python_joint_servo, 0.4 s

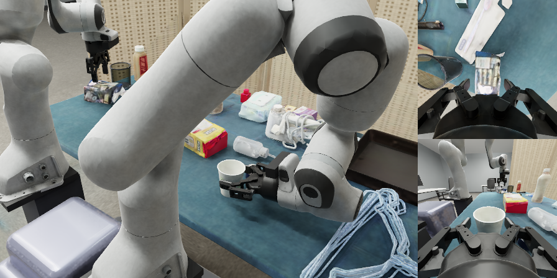R joints 112 -41 -146 -141 35 111 155, 308 -204 59, -12 98 -18, 99 12 -2, 85. L joints -2 18 38 -132 -20 145 67, 417 571 101, 1 1 -100, -86 -50 -1, 85. Camera -321 -693 653, 63 58 -52, 68 -74 1
right.servo_j([1.948, -0.712, -2.556, -2.457, 0.619, 1.934, 2.712])
right.gripper.move(0.085)
left.servo_j([-0.027, 0.320, 0.667, -2.305, -0.355, 2.539, 1.163])
left.gripper.move(0.085)

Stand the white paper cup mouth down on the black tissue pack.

right.servo_j([1.958, -0.732, -2.547, -2.469, 0.647, 1.970, 2.682])
left.servo_j([-0.029, 0.331, 0.668, -2.294, -0.358, 2.525, 1.165])
